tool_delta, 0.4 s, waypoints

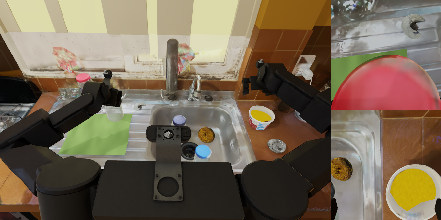R 403 570 711, 2 92 38, 100 -1 -3, 99. L -230 590 676, 10 81 57, 99 -1 -16, 73. Camera 907, 0 69 73, 100 -1 0

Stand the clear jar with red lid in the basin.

R500500500500500500501 L502669497491501515485
